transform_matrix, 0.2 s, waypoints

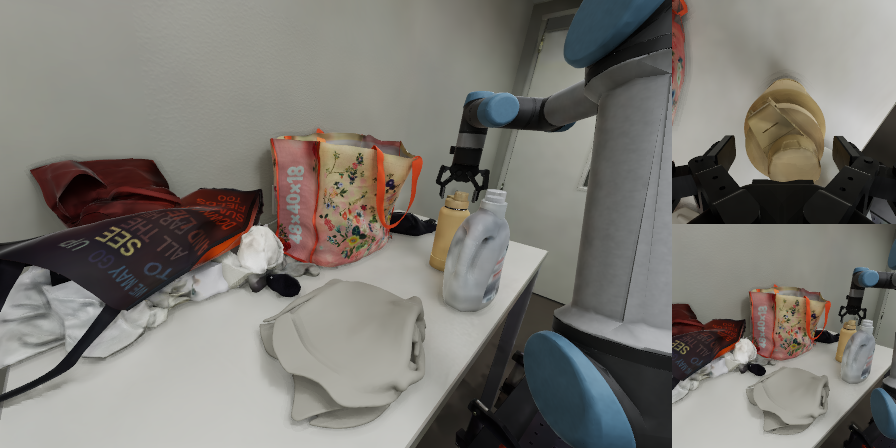R 532 -320 241, 1 0 -100, -82 -57 0, 85. Camera 116 493 400, 74 -59 -31, -60 -80 7
matrix: 0.575 -0.818 0.007 0.532 -0.818 -0.575 -0.004 -0.320 0.007 -0.003 -1.000 0.241; gripper: 0.085

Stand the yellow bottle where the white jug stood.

matrix: 0.576 -0.817 0.003 0.531 -0.817 -0.576 0.000 -0.319 0.002 -0.002 -1.000 0.226
